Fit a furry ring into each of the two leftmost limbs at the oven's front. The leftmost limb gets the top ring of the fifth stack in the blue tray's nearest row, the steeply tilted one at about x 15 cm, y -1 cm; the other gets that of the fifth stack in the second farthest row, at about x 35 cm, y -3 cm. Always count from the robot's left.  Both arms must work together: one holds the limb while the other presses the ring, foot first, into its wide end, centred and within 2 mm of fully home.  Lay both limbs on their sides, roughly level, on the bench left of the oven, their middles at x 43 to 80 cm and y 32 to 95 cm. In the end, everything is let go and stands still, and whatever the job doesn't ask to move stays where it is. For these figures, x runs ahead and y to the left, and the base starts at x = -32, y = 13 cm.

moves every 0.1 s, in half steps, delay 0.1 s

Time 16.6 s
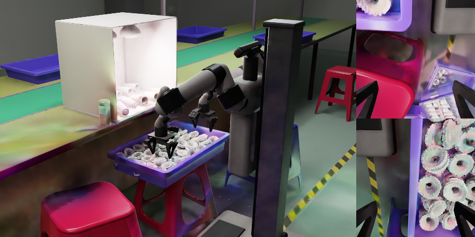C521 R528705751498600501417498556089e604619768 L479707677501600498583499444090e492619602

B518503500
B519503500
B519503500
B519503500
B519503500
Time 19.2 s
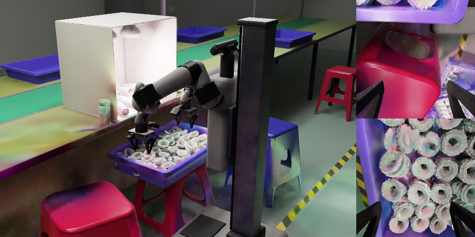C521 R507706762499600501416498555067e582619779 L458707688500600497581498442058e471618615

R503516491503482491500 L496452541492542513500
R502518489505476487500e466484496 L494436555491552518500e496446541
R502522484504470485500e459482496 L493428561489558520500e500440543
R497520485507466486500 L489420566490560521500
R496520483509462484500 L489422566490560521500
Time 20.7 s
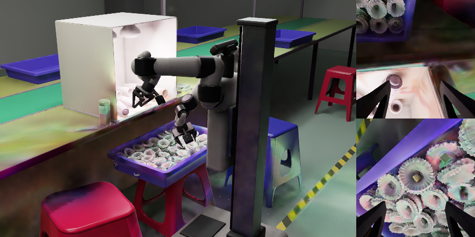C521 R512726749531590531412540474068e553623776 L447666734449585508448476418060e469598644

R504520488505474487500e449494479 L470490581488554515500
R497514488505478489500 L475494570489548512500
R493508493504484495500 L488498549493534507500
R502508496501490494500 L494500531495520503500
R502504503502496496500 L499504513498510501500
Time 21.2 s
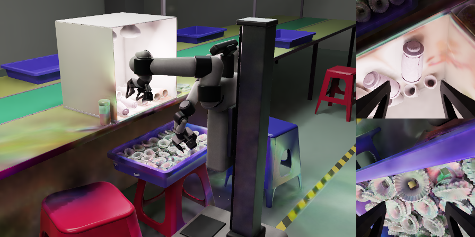C521 R512729746533586538421547461068e544623772 L440664749445581521426464443060e467601656

R501502504e488492493 L500502507
Re491492494 L503504501
L503502501
R498500504 L504502502
R498500504
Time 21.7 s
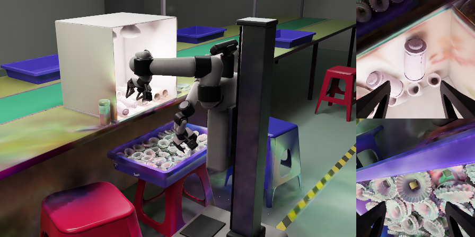C521 R513730747534586539422549461068e543623772 L440664750445581522425464444060e467601657

hold
hold
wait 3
R504510509 L490510507
R507520517 L482518512502500496500
R517540529500498500500 L461542521502498492500
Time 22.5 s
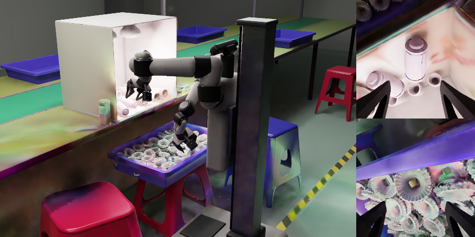C521 R512731749533585540421548462068e543624772 L438665751446581523425466444060e466604658

R524554535 L447560529503498491500
R531552527 L455570523500500493500
R522538519 L471566517
R513526508 L483546514
R512520507 L488530511
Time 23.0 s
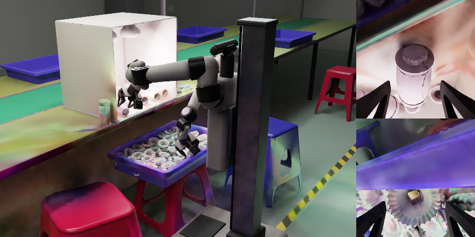C521 R516741755532586541421548461068e544627773 L428679757449582524424470443060e463613664

R509512503499500498460 L494516502500500500460
R506506501500500500460 L497508499498500501460
R502504499498498501460 L500502500498500501460
R502506499498498501460 L499502498500500500460
R502506499498498501460 L499502498500500500460
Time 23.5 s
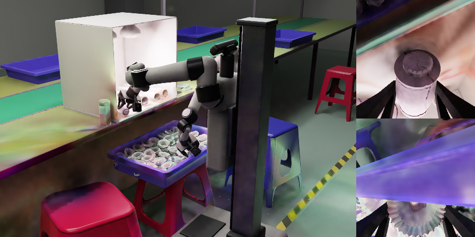C521 R517742756533585541421549462057e545628773 L427681758449582524424470443045e463614665

R502504499 L498502497
R502504499
R502506499
R500506500
R502504499
R502504499
R502506499
R502506499
R502504499
R502504499
R496492493 L500494500
R491480487 L502490499
R483452475496502501490 L505474497
R475426471493506500490 L511460495
R473420492481518504490 L523448494502504503490
R483428511470526506490 L533444495508508504490
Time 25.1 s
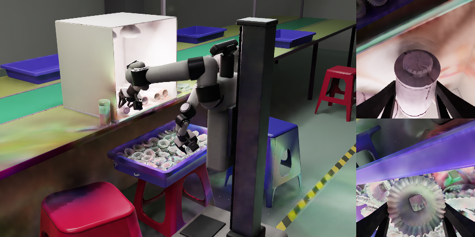C521 R512730750533589532420545461057e549622774 L430676757450583526423471444045e463612662

R495428528463538506490 L550458492515512504490
R492422527457542508490 L561470490518516505490
R486416529453542510490 L575484483522522504490
R490418531452544508490 L575484483528524505490
R489422534454544507490 L568494476528524505490
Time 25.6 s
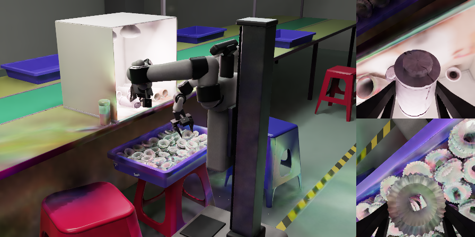C521 R509710756531594484406527478057e567612777 L448668755454573550414478453045e464609647

R487422531454544507490 L561504473527524504490
R490424524453542505490 L557508471528524503490
R487422523456542506490 L553506471528524503490
R483422521454540507490 L554510469527524504490
R482420520454540507490 L553508471527524504490
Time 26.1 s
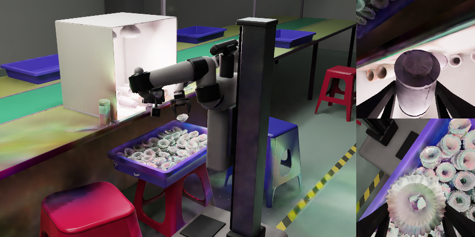C521 R503690761509579439402516507057e578609777 L463669749466555576406484470045e466611630

R480422521454540507490 L556508472528524503490
R480420521454540507490 L554508473528524503490e521498464
R479420522452540508490 L551510472526524502490e519492478
R481420522454540507490 L541500479524522508490
R483428521458536506490 L527492486522516507490
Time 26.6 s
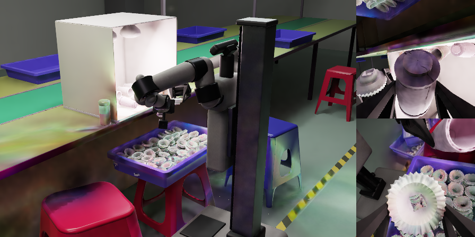C521 R496669765477546414408519535057e584609776 L478671742484533593402486488045e470613621

R485434520463532506490 L527502486516512502490
R489452512476522504490 L517508489507508500490e503484512
R495468506485514503490 L509502496506506501490e502476518
R497482499492506503490 L502490506505504504490
R500492500 L503488508
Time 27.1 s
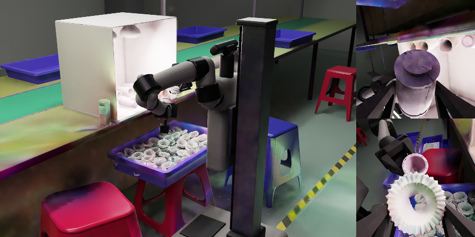C521 R493659768460528413415525547057e588608775 L482672740490525596401487493045e471612620

R502496499 L501496504
R501496497 L499496503
R501496497 L499496503
R501496497 L499494503
R500496500 L499496503
R498496501
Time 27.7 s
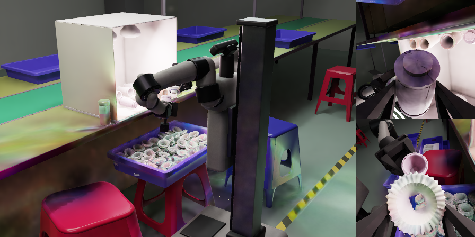C521 R494659768460527413415525547057e588608775 L482671740490525596401486494045e471612621

hold
hold
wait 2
R493496490
R488492479
R472480456502502503490
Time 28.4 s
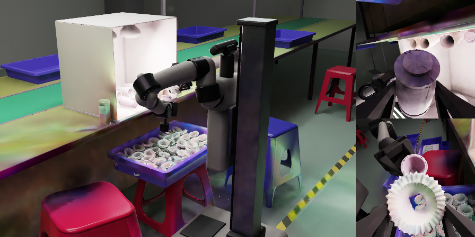C521 R493659766460527412415525547057e588607775 L482671740490525596401486494045e471612621

R461474439
R465484434502502503490
R472502444
R486520454
R495528465
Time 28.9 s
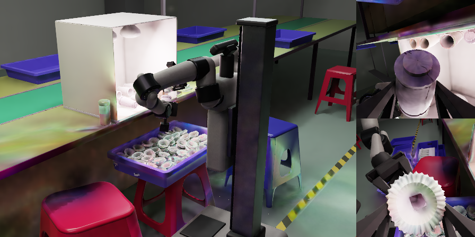C521 R485655753456527414416522550057e588606774 L482671740490525596401486494045e471612621

R499530474
R499526477
R500522478
R501520480
R500518483
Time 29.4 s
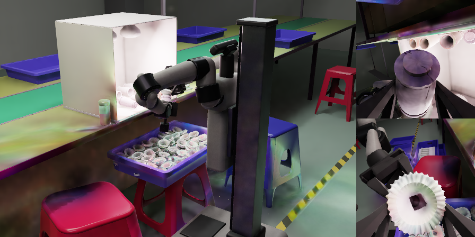C521 R484660750455528415417522551057e587607775 L482672740490525596401486493045e471612621

R502516482
R501516477
R501516470
R506520474 L504496502
R513522479499494498490 L505494504
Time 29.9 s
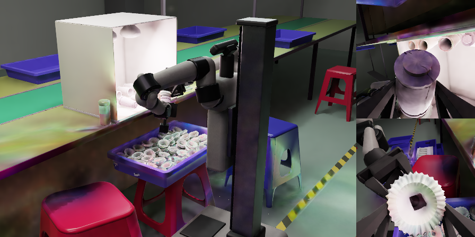C521 R483661749454528416417521552057e586608775 L481673739489526596401487493045e471612621

R505522479499494498490 L505494504
R497520481498494497490 L505494504
R501514480498494497490 L505494504
R505510479 L505492504
R508498490 L508492504
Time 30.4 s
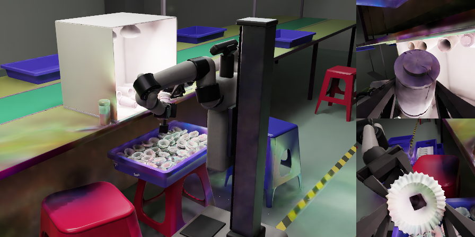C521 R483662748454528415417521552057e586608775 L481673739489527596401487493045e471612621

R510486500 L508492504
R509490499 L508492504
R503498498
R501502494
R501502494
